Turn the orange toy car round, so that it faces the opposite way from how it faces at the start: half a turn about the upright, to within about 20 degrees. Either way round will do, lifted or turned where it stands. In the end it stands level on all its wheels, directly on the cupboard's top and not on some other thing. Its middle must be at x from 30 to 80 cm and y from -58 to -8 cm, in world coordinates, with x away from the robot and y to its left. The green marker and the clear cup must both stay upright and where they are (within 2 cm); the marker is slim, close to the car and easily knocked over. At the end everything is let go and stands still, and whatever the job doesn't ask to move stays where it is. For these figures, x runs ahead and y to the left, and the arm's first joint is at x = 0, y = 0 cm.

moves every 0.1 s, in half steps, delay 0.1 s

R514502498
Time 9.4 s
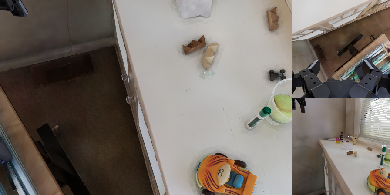C570 R451608337502600500489500401085

R553506488500504500500
R607514474500510500500
R663528451500516502500
R701548423500520502500
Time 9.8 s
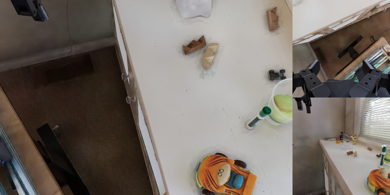C570 R460608335503600500486500401085

R722572392500522502500
R728596363500522502500
R718616338501522504500
R696632323501522504500
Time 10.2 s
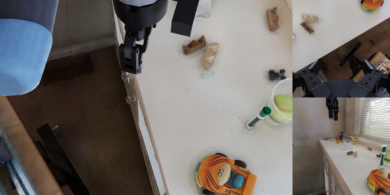C570 R504622313502600500472500404085

R661638322500520502500
R625632336500518502500
R585610368500514502500
R548574414500510502500
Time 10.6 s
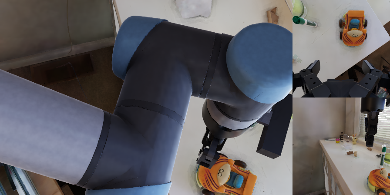C570 R531643285501600500461500408085

R516534461
R502510490
R500504498
R498504498
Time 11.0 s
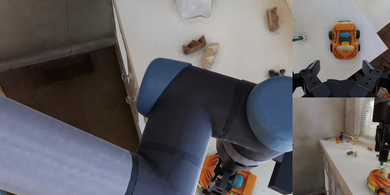C570 R537652274500600500457500410085

R498504498
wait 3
R507508495
R515514490500498500500
R522520485
R522518483
R522516485
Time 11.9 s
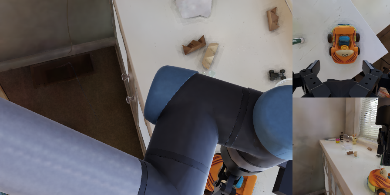C570 R539655273500600500458500409085

R520516485500498500500
R522518487
R522520485
R522520485500498500500
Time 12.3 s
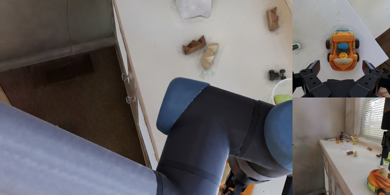C570 R543658270500600500459500409085

R514514488
R515516490
R515518490
R518524487
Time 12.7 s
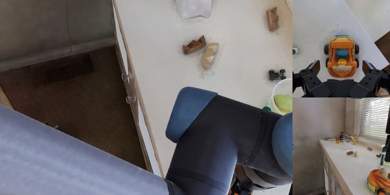C570 R546661268499600500460500409085

R513518492
R507522495
R504524499
R502530500
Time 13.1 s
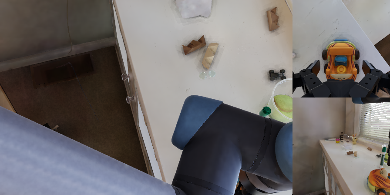C570 R547664267500600500460500409085

R500528500
R500520500
R500518500
R500518502
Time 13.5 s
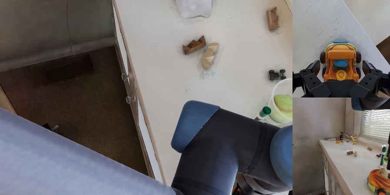C570 R548669266500600500460500409085

R500518502
R498512500
R498510500
R498508502500498500460
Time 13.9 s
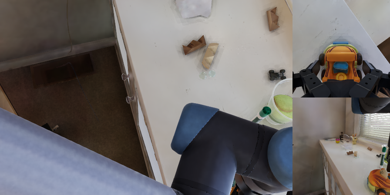C570 R548672266500600500460500409085

R500506502500498500460
R498504502500498500460
R498502502500500500460
R498502502500500500460
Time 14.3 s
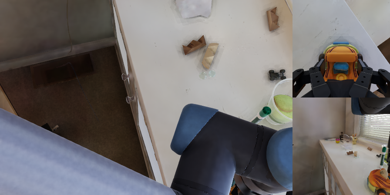C570 R548672266500600500460500408062

R498502502500500500460
R493496505500500500460
R489488506
R477478511
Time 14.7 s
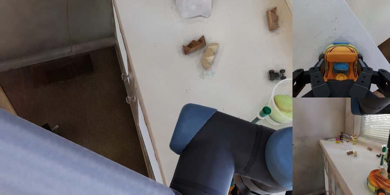C570 R548672266500600500460500408062

R470470515
R475476512
R491486505
R500494502
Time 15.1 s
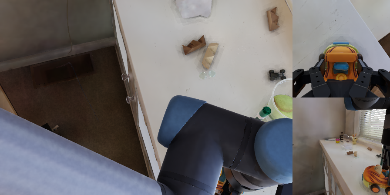C570 R543669268500600500460500408062

R500494502
R500494502
R500494502
R500496502
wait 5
R500498500500468500490
R500500500500434500490
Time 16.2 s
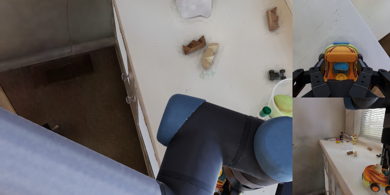C570 R543668269500600500462500408062

R500500500500398500490
R500500500500384500490
R500500500500374500490
R500500500500374500490
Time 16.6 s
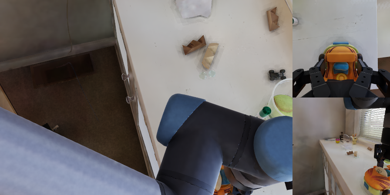C570 R543668269500600500523500403062

R500500500500374500490
R500500500500374500490
R500500500500374500490
R500500500500374500490
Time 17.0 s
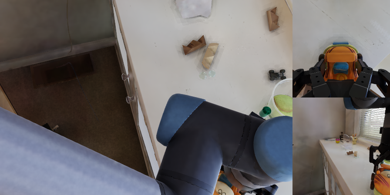C570 R543668269500600500587500450062

R500500500500374500490
R500500500500374500490
R500500500500374500490
R500500500500374500490
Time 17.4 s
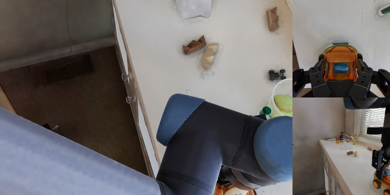C570 R543668269500600500596500529062

R500500500500388500490
R500500500500404500490
R500504498500442500490
R500506500500470500490
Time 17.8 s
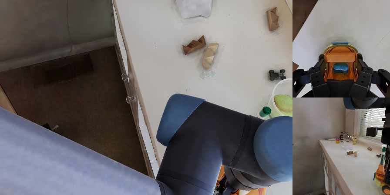C570 R543668269500600500556500583062

R500510500500490502490
R500510500500492502490
R500512498500492502490
R500512498500492500490
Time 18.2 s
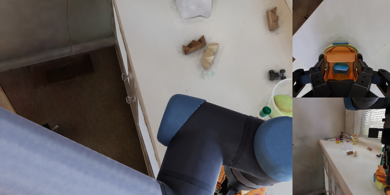C570 R543669269500600500548500588062

R500514500500492500490
R500514500500494500490
R498514500500494502490
R498514498500494502490
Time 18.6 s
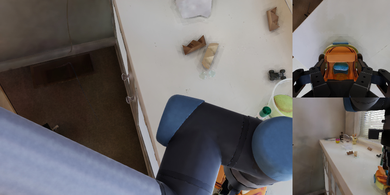C570 R543669269501600500544500590062

R498514498500494502490
R500514498500494502490
R498514500
R498514500
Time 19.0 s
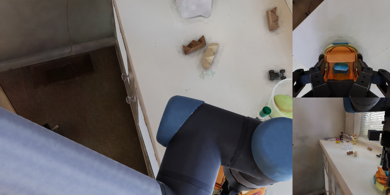C570 R543670269500600500540500591062

R498514500
R500512498
R500510498
R500508498
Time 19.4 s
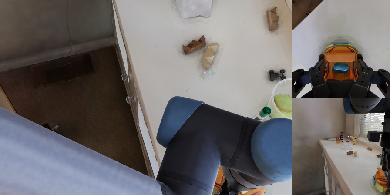C570 R543671269500600500540500592062

R498508500
R498508500
R500506498
hold
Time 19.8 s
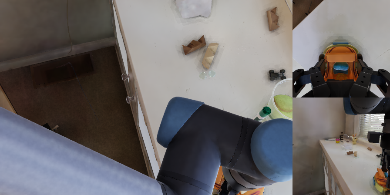C570 R543672269500600500540500592062

hold
hold
R500500500500500500523
R500500500500500500523
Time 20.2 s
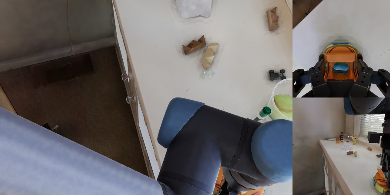C570 R543672269500600500540500592062

R500498500500500500523
R500498500500500500516
R500488500
R500476500
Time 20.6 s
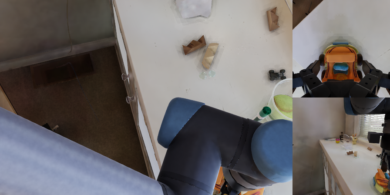C570 R543672269500600500540500592085

R500444500
R502420500
R502404500
R502408500
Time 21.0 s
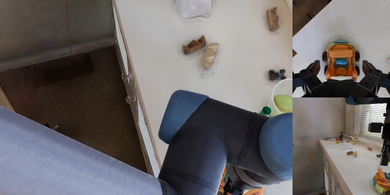C570 R543663269499600500540500592085

R502438500
R502468500
R502490500
R502490500
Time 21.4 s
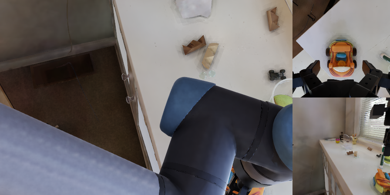C570 R543655269499600500540500592085

R502490500
R500494500
hold
hold
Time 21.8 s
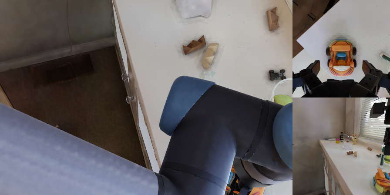C570 R543654269500600500540500592085

hold
hold
hold
hold
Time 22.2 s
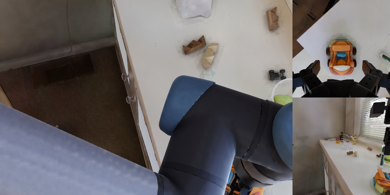C570 R543653269500600500540500592085

hold
hold
hold
hold
